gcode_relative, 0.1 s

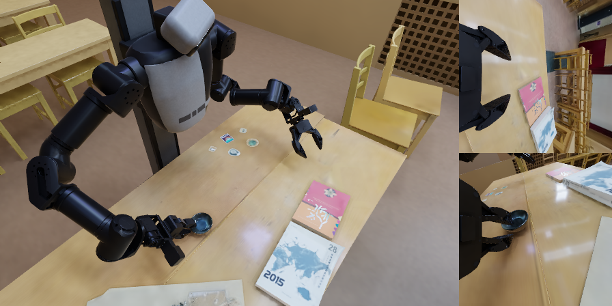R 272 -257 28, 6 61 -79, -27 -75 -60, 26. L 475 334 84, 77 -23 -60, -27 -96 4, 92. Camera 720 -579 1017, -43 53 -73, 78 63 0

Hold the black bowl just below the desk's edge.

T1 G91 G1 X0.2 Y-0.5 Z-0.1 A0.0 B0.0 C0.0 S25.5
